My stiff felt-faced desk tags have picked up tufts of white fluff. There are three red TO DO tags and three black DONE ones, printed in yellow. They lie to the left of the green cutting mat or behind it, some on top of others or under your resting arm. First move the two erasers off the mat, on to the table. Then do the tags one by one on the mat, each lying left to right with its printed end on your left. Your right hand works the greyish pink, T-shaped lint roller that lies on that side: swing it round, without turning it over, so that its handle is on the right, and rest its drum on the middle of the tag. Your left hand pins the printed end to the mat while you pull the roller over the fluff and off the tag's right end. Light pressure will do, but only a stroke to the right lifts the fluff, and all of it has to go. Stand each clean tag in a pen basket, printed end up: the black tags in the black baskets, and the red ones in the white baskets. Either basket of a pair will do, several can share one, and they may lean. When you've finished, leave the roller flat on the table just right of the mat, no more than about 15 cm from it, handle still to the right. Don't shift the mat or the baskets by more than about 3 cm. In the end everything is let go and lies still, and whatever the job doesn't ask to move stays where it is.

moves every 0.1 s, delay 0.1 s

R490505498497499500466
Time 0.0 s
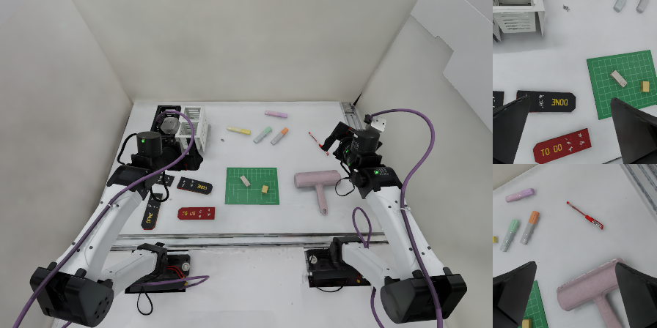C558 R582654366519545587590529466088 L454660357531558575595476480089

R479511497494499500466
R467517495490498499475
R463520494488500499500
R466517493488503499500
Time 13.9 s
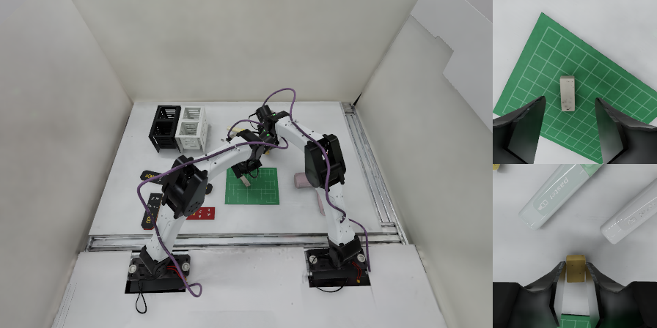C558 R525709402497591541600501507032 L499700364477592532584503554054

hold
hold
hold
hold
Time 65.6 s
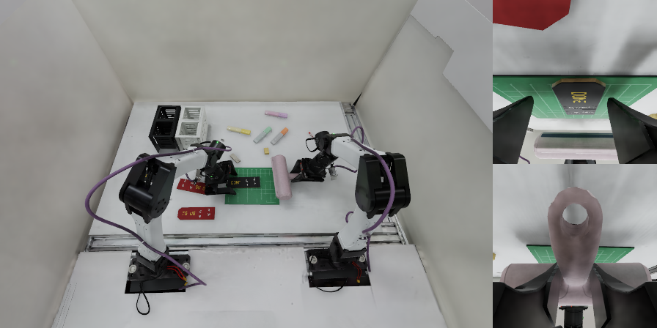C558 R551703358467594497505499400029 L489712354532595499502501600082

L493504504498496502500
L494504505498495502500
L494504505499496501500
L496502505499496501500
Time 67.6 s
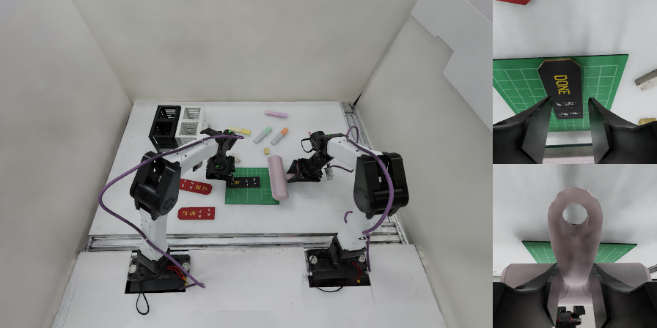C558 R546703357467594496506498400029 L486704360501600502505498600035

R458496507500503500490 L486501489497504517494
R458496510501504500490 L488504489497503511500
R459498510501504500490 L490505489497502508500
R456499509501504500490 L494508491498502505500
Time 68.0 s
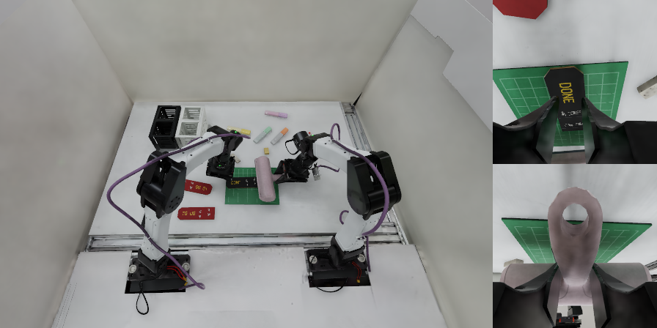C558 R534702356467594495508498400029 L484704359489599501508500600025

R455500509501504500490 L495513491498502505500
R466501511501504500490 L496513491498502504500
R469504510502504500490 L496515491498502504500
R473507510502504500490 L497516492498502504500
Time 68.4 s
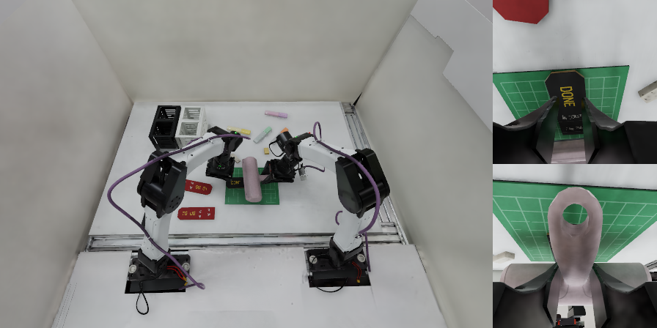C558 R521703356467594494508497400029 L483704359488599501508500600025

R475508510502504500490 L497515493499502503500
R474508509502502500490 L497516493499502503500
R482504510503502500490 L496516492499502503500
R489501511503502500490 L497516493499502503500
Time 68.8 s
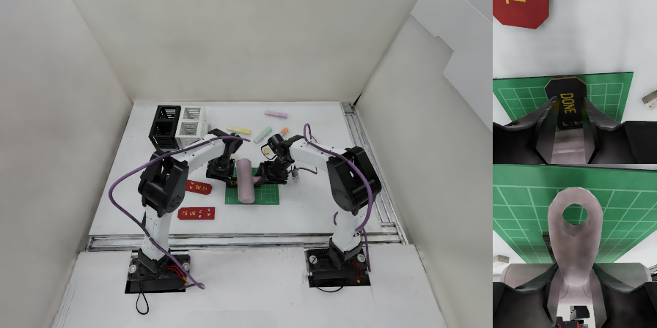C558 R515706356467594494506495400029 L483707358487599500508501600025

R493503510503502501490 L496519492499502503500
R494507509503502501490 L494521492499502503500
R495511509503502501490 L494518492499502503500
R496514507 L496512493499502503500
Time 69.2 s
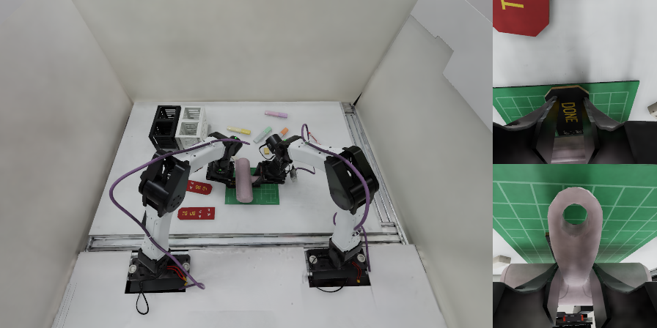C558 R513707357467594495505497400029 L482711358487599500508501600025

R498516504502501498490 L497512492499503503500
R500517502501501497490 L497512492499502503500
R500514502501501496490 L497512492499502503500
R501514501501501495490 L497512492499502503500
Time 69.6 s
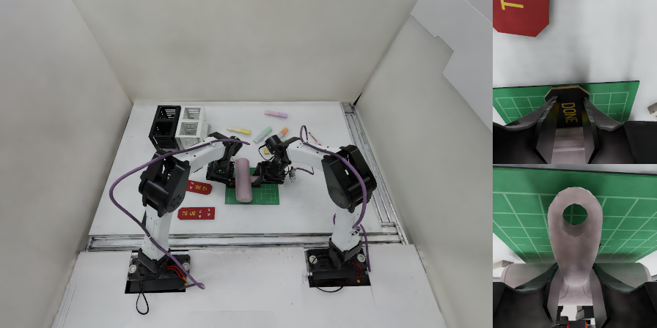C558 R513709358467594496505498400029 L482711358487599500508501600025

R502514500501501493490 L497512492499503503500
R504515500501501491490 L497512492499502503500
R505516500501500490490 L497512492499502503500
R505516500501501490490 L497512492499502503500
R505516500501501490490 L497512492499502503500
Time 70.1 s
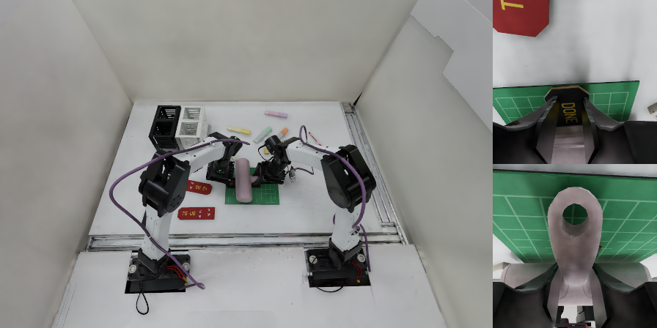C558 R513709358468595497505498400029 L482711358487599500508501600025

R505516500500501491490 L497512492499502503500
R505516500500501491490 L497512492499502503500
R505516500500501492490 L497512492499502503500
R505516500500501492490 L497512492499502503500
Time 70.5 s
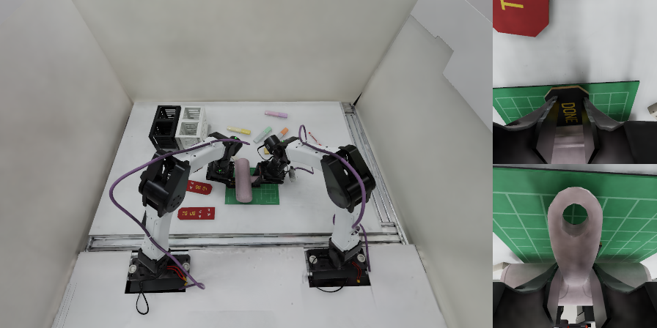C558 R513709358469595497505498400029 L482711358487599500508501600025

R505516500500501492490 L496512492499502503500
R505516500501501493490 L497511492499502503500
R505516500501501493490 L497512492499502503500
R505516500501501494490 L497512492499503503500
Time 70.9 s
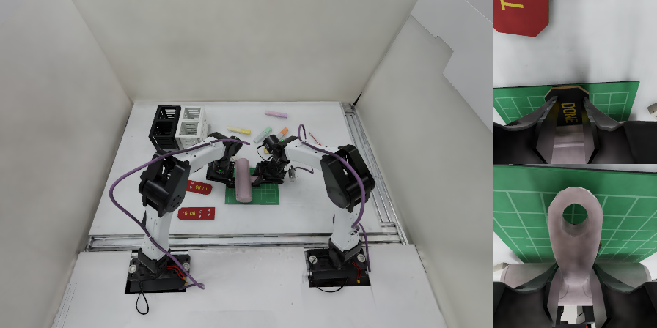C558 R513709358471596496505498400029 L482711358487599500508501600025

R505516500501501494490 L497512492499502503500
R505516500501501494490 L497512492499502503500
R505516500501501494490 L497512492499502503500
R509518500501501492490 L496515493499502503500
R512519500501501491490 L496518493499502503500
R516519500501501491490 L496518493499502503500
R520519500501501491490 L495518492498503503500
R524519499501501491490 L495518492498503504500
R528519499501501490490 L495518491498502504500
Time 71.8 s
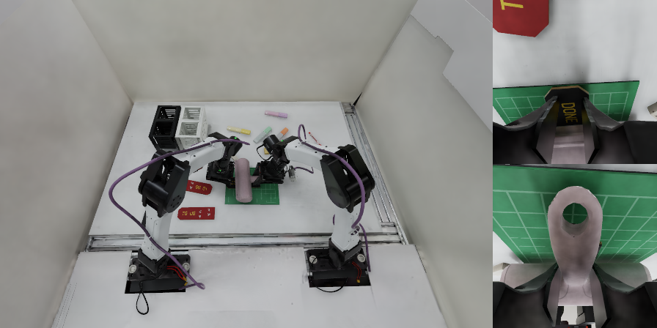C558 R513709358471596497505498400029 L482711358487599501508500600025

R531519499501501490490 L495518491498502504500
R533518499501500490490 L495518492498502504500
R535517499501500490490 L495518492498503504500
R537516499501500489490 L495518491498502504500
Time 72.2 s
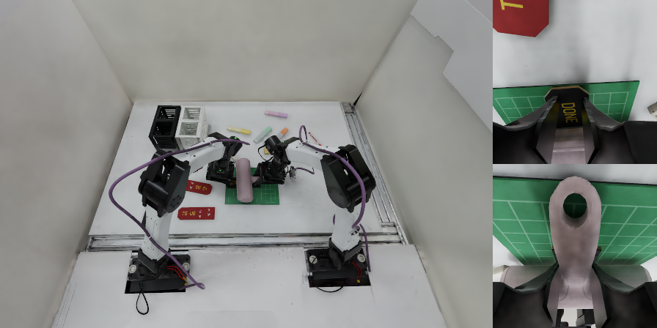C558 R514710358470595497505499400029 L482711358487599501508500600025

R541516499500500489490 L495518491498502504500
R545516498500500488490 L495518492498502504500
R549516498500500488490 L495518492498502504500
R551516498500501487490 L495518491498503504500
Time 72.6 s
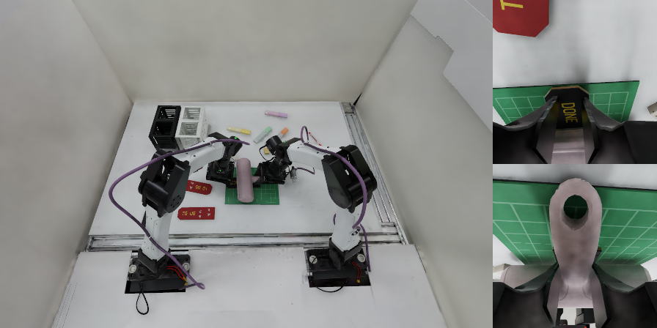C558 R515710359468595498506500400029 L482711358487599501508500600025

R552517497499501486490 L495518491498502504500
R552516497499501485490 L495518491498503504500
R552516496499501485490 L495518492498502504500
R554516496499502485490 L495518492498502504500
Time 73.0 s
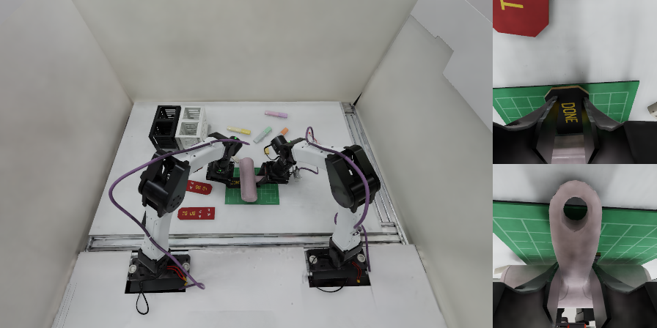C558 R518710359467594498506500400029 L482711358487599501508500600025

R555516495499502484490 L495518491498502504500
R554516495499501484490 L495518491498503504500
R554516495500501484490 L495518492498503504500
R554515494499501484490 L495518491498502504500
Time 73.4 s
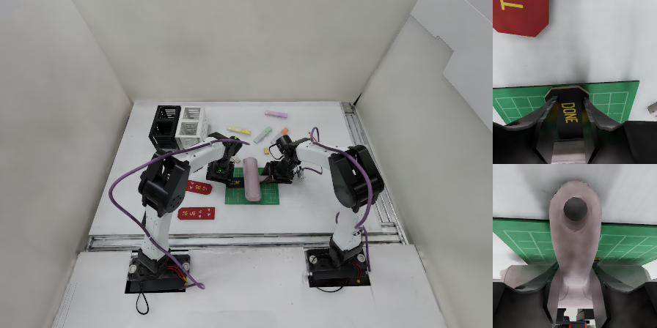C558 R522711360466594498506500400029 L482711358487599501508500600025

R554515493499501484490 L495518492498502504500
R553515493499500484490 L495518492498502504500
R555513493499500486490 L495518491498502504500
R557511492498500489490 L495518491498503504500
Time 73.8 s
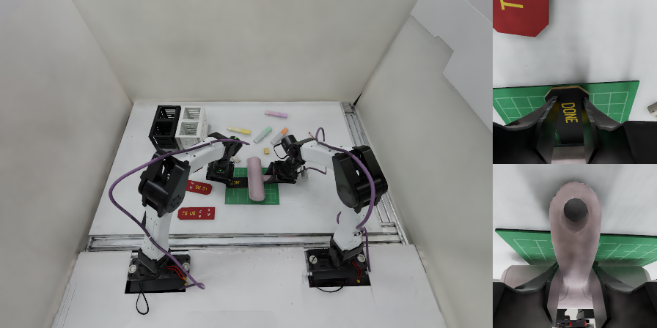C558 R526711360466594499505500400030 L482711358487599501508500600025

R558508492498500492490 L495518492498502504500
R557505491498500494490 L495518491498502504500
R551497490498499497490 L498508492498502504500
R543489489499497501490 L500498492498502504500
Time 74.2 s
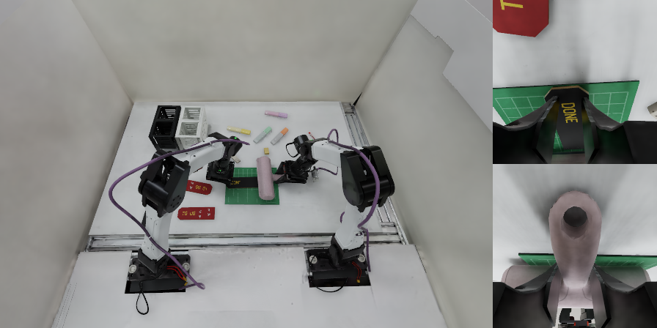C558 R538712361467594499502499400029 L482711358487599501508500600025

R537477488499497501490 L500489492498502504500
R531465488500497502490 L500480494498502503500
R519466489500496502490 L500482494498500496540
R508469493502496503490 L500488492498499490540
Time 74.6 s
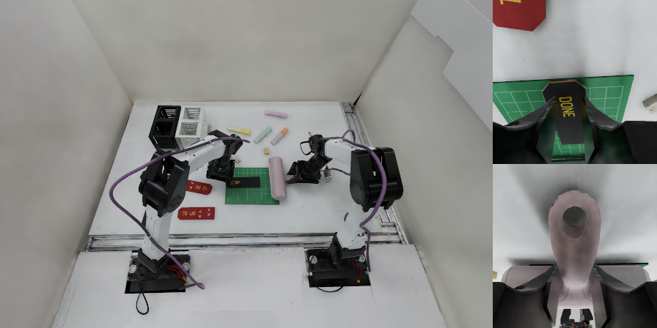C558 R549711360469595497501497400029 L483709359487599501508500600025

R501475498504496503490 L502494489497498484540
R499479499504497503490 L504492492498496478520
R499480501504498504490 L508488497500496475515
R498480502505498504490 L512487499502497473506
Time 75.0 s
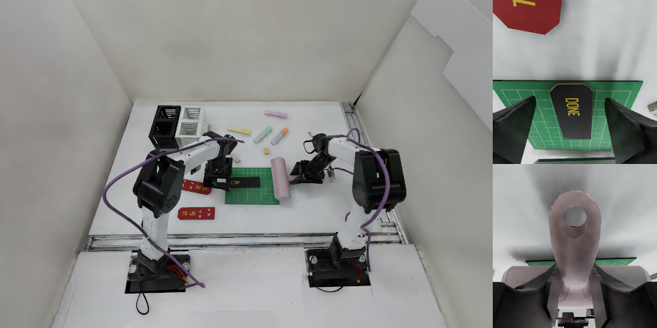C558 R552708358469595494502494400029 L482709357498600497502504600079

R498481503505498504490 L515487499502498472500
R497486503504499504490 L516488498502498472500
R497493502501500503490 L514492499503500478500
R497499500 L512495499503501484500
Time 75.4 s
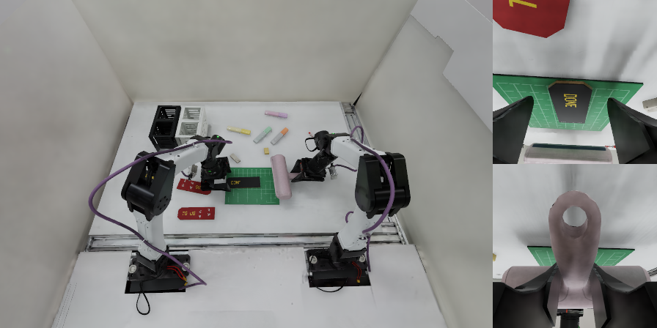C558 R551703359468595498505499400029 L483710357520598496496505600082

R498501500 L511494499504503490500
R499502501 L509495499503503493500
R499502501 L506498497503503495500
R500502501 L505500495502503496500
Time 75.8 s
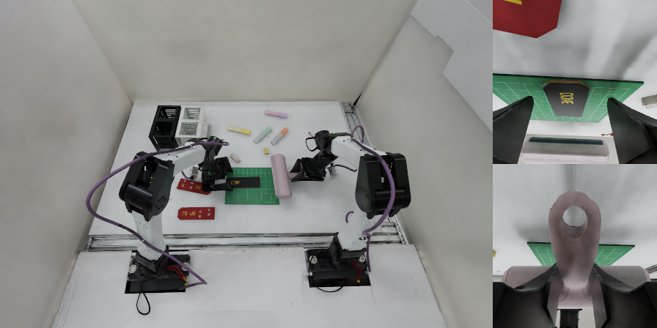C558 R551702359467594498505499400029 L485710358527596499495503600082

R500503500 L503503494501503496500
R500503500 L504503494501503496500
R500503500 L503504494500503497500
R500503500 L503505493500503497500
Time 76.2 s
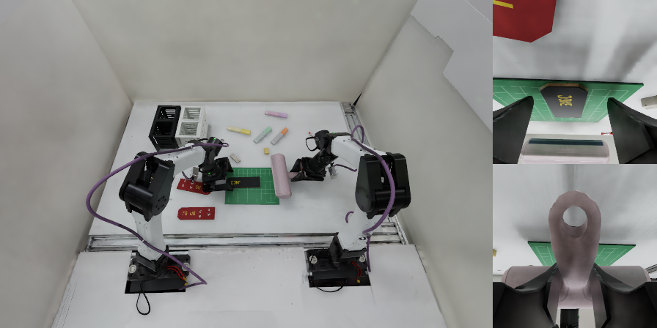C558 R551702359466594498505499400029 L485711358528596500495501600082

R500503500 L502504493499503497500
R500503500 L502504492499503498500
R500502500 L502503492499503498500
L502503492499503498500
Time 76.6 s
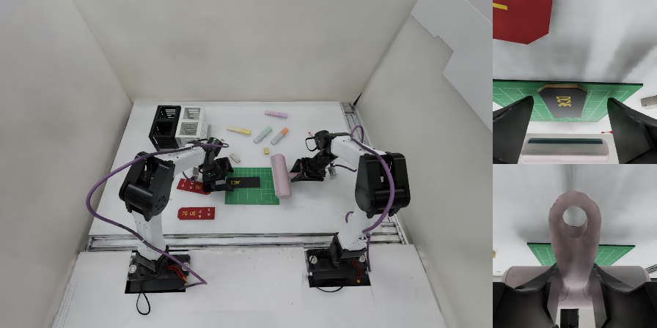C558 R551703359467594497505499400029 L486712359529596501495501600082

L501504492499503498500
L501504491498503498500
L501503492498503499500
L502500496
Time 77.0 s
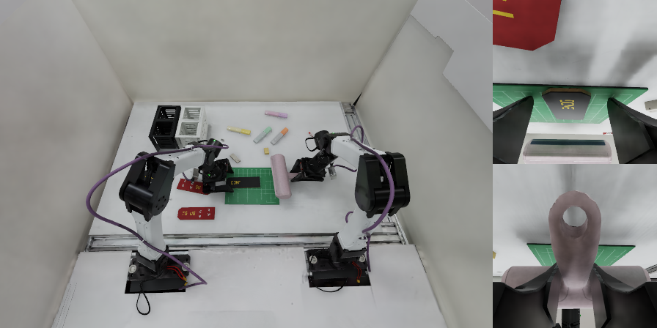C558 R551703359467594497505498400029 L486713357530595500497501600082

L501499497
L501500498
hold
hold
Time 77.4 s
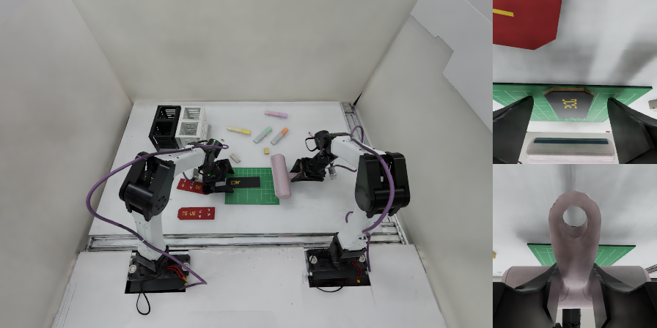C558 R551703359467594497504498400029 L486713357531595499498502600082

hold
R508504500501499499490 L500500499500499500460
R515508500501499498490 L500500499500500500460
R519515500501499497490 L501491499500500500469
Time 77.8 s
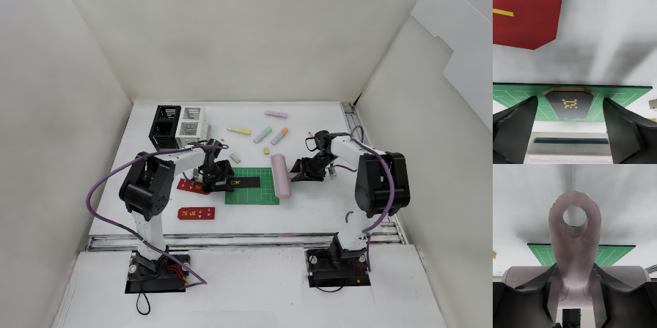C558 R551703359467594497504498400029 L486713357531595499498502600072

R521522498500498496490 L502482500500500500491
R515525495500497496490 L502469508506503499491
R510524493499496497490 L502457518513507497491
R506517493500496497490 L503458520515507496490
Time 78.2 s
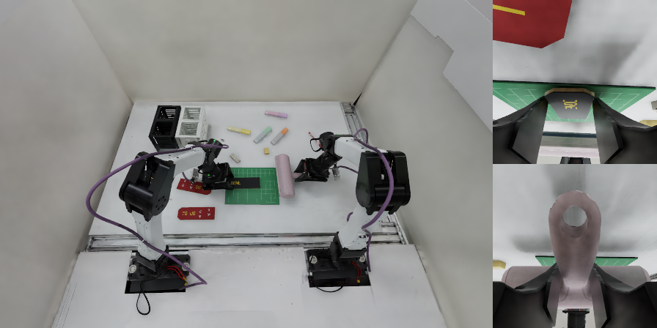C558 R556707360467595498502499400029 L486712356530595497499503600049

R505514495500497498490 L501451527520508496490
R504513494500497498490 L497448531522509496490
R504512493499497498490 L496454530521508497490
R504512493499497498490 L494449532523508497490
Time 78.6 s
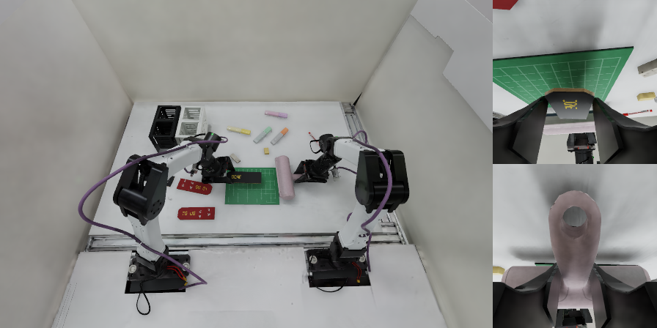C558 R556709360468595499503500400029 L487704359533594504507493600049

R504511493499498498490 L492447532525509498490
R504510493499498498490 L493452530523508499490
R504509492499498498490 L490447533526508500490
R504508492499498498490 L489444534528509500490
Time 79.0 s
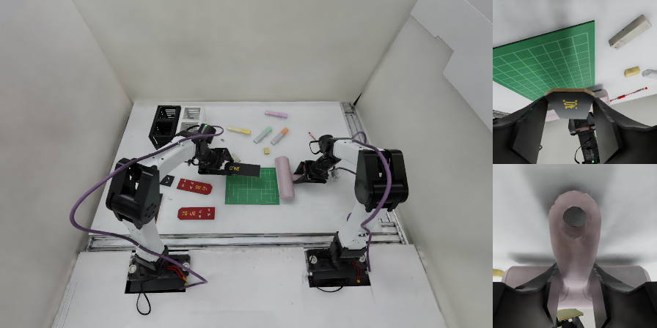C558 R556711361468595499503500400029 L485694365537592516516477596049

R504508492499498498490 L490449531526508500490
R504507492498498498514 L488444534528508501490
R504505493499498498514 L486441534530508502490
R503503496499498498513 L488446531527507502490
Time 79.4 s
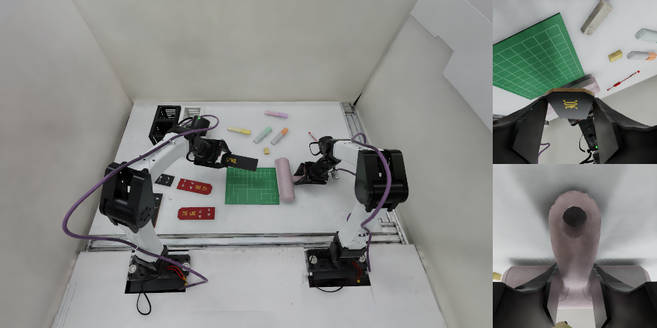C558 R556712360468595499503500400029 L483686370538589525523465591049

R502503496 L484442532529507503490
R502502497 L482439533531507505490
R502502497 L484445530528506504490
R499500497499500500500 L481441531530506506490
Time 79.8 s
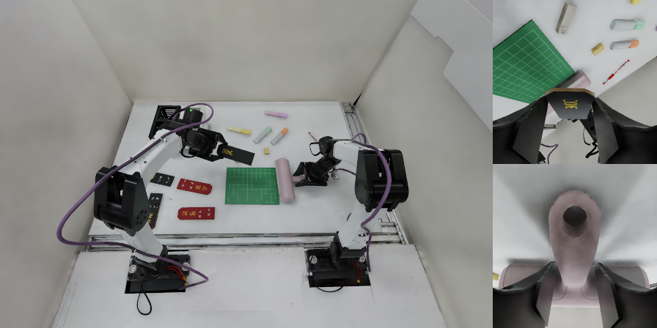C558 R557712359468595498505500400042 L479677376539584537532450580049

R497498498 L479438531531507507490
R496497498499500502500 L481444528528505506490
R495495499 L478440529530505507490
R494494499499501503500 L475438529531506509490
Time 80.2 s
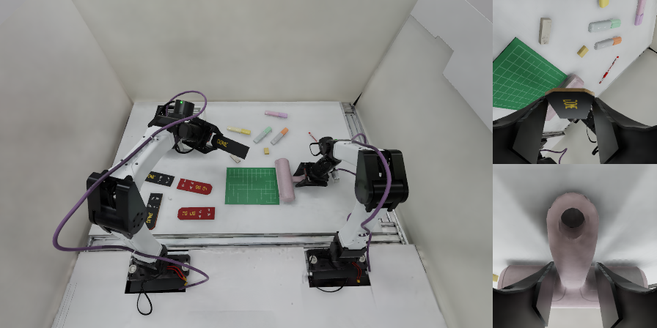C558 R557712359469595498505500400042 L475669380538580547539440570049

R494494499499501503500 L479443526528504508490
R495494499499501503500 L475439528530504510490
R495494499499501503500 L472437526531505512490
R495494500499501503500 L476443524528504510490
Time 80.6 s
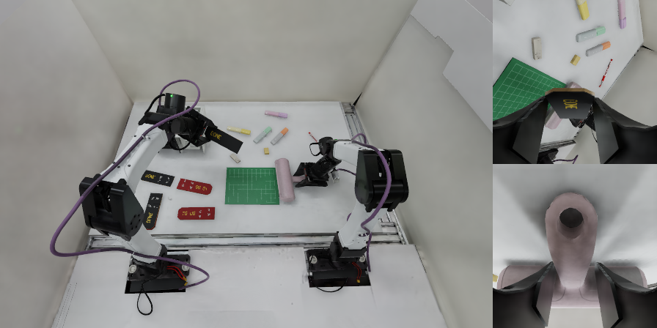C558 R557712359469595498505499400042 L469661385536574557549433556049

R495494500 L471439525530503512490
R495494500 L469438525531503514490
R495494501 L474443522528503512490
R496495502 L469439524529502514490
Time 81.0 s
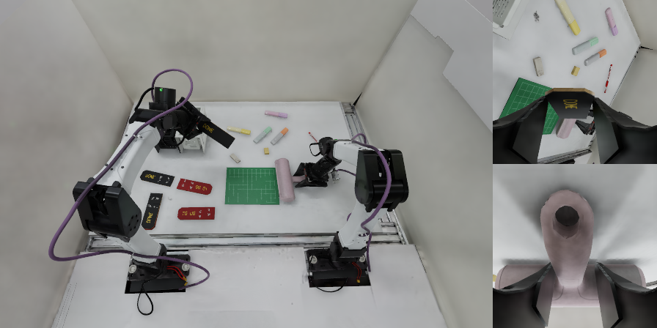C558 R557712358468595497505498400042 L464655388533570564558432545049

R497495503 L466438524530503517490
R498496503 L460436526531503521490
R499496503 L455435527532503523490
R499497503 L453439528531502526490
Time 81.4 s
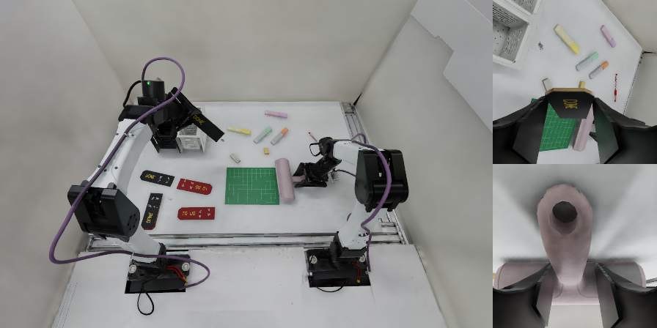C558 R556711358466594496505498400042 L455647393527562573570435529049

R500498503 L452444527529502527490
R500499502 L452451528527502529490
L450457530525502530490
L449468533522502531490
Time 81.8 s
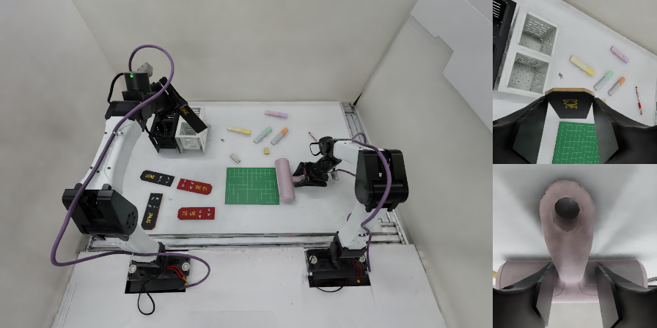C558 R556711358466594496504498400042 L443639398518554582584449515049

L449477536518502532490
L462480530515501524490
L465486529513501523490
L467488527512501522490
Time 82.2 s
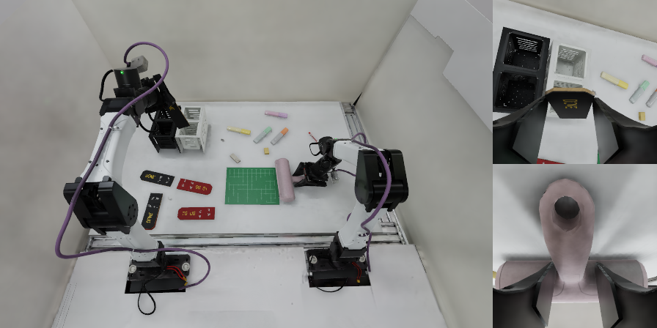C558 R556711358466594496504498400042 L431641404510552585595469508049

L468487527512501521490
L470490527510500519490
L474489525510500516490
L478485523510500514490
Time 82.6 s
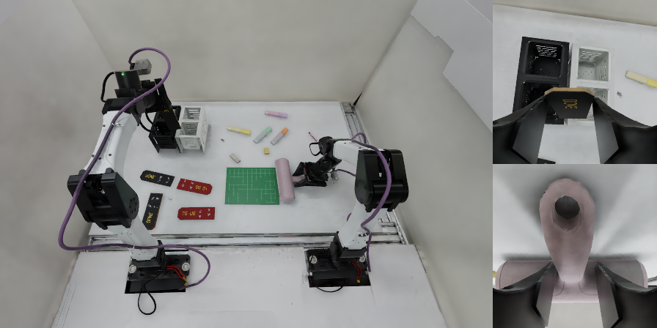C558 R556711358466594496504498400042 L426646408506554584599483504049

L479482521511499512490
L482478519511498509490
L483477518511498508490
L484477518511498507490
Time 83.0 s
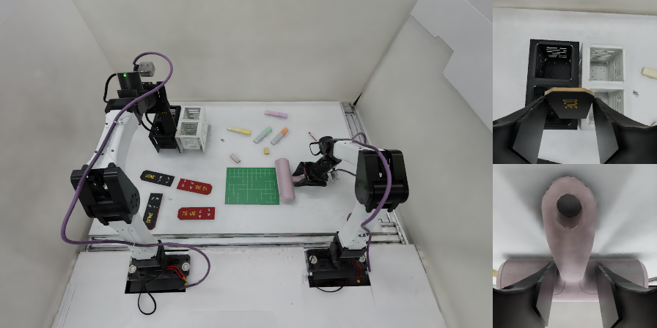C558 R556711359466594497504498400042 L423651410504556583600493500049

L484478518511498506490
L484480518510498506490
L485480518510498506490
L485481518510498506490
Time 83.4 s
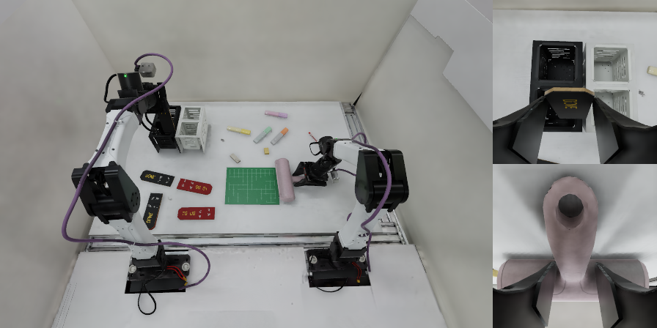C558 R556711359466594497504499400042 L422652411503556583600496499049

L485481516510497505490
L485481515510497505490
L486481515509497505490
L486481515509497504490
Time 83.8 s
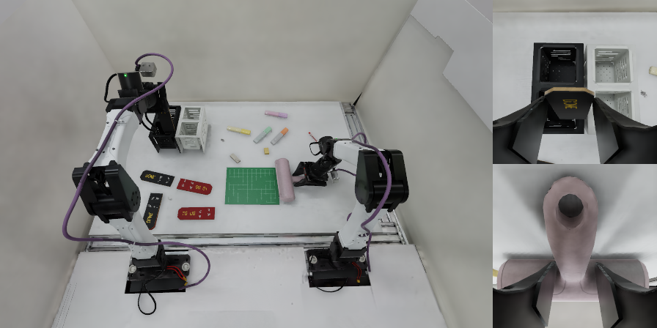C558 R556711359466594497504499400042 L422652412503556583600497498049

L486481514509497504490
L486481514509496504490
L488482512509497503490
L492482510508497502490
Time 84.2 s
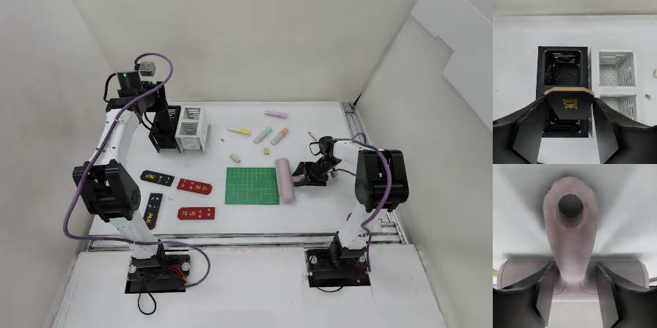C558 R556711359466594497504499400042 L420652413501554584600499499049

L497484506506499501490
L501488503504500500490
L503494501
L503500499
